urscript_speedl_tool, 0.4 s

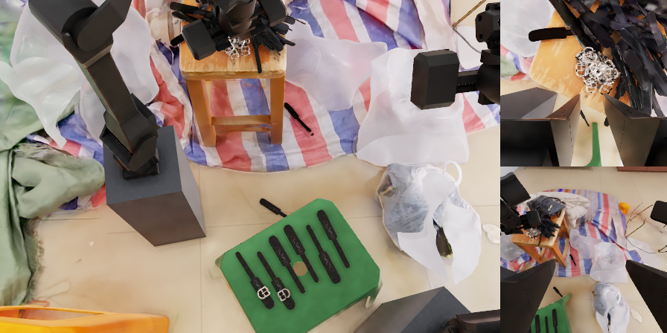R 264 460 332, -10 65 76, 99 0 13, 86. L -47 679 540, -12 96 25, 88 -2 48, 27. Camera 742, -2 93 37, 100 2 0

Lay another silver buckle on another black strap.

speedl(in_tool([0.000, 0.000, 0.000, 0.00, 0.00, 0.00]), a=5) # right
rq_move(0) # right
speedl(in_tool([0.019, -0.002, 0.030, -0.03, -0.59, 0.00]), a=5) # left
rq_move(175) # left
